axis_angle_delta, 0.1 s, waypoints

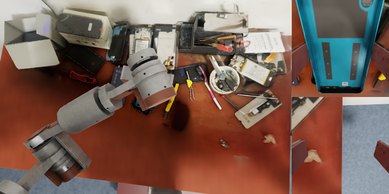R 383 -421 82, 26 1 -96, -3 -100 -2, 84. L 510 109 39, 0 1 -100, -12 -99 -1, 76. Camera 399 61 661, 11 9 -99, 9 -99 -8

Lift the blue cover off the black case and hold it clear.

right position: 0.0 0.0 0.0; rotation: 0.17 0.98 0.07 0.1
left position: 0.0 -0.1 1.4; rotation: -0.76 0.59 0.26 0.4; gripper: 7.1
